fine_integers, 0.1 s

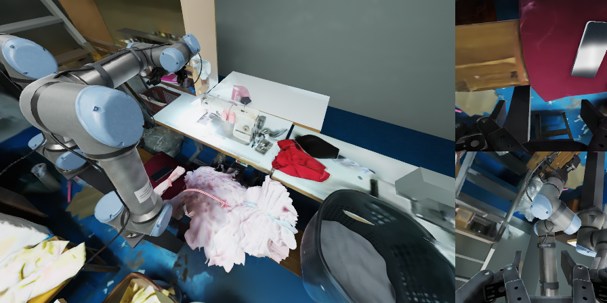R 496 6 450, -34 75 -56, -79 -56 -26, 49. L 328 203 -35, -25 2 -97, -3 -100 -2, 87. Camera 66 -757 855, 52 34 -79, 56 -83 1
49638,627,45002,-21357,9276,9200,4882,32822,20334,-3550,-30966,487,3900,8737

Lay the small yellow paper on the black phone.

49619,645,44995,-21360,9266,9199,4860,33326,24238,1178,-31161,59,2887,8760
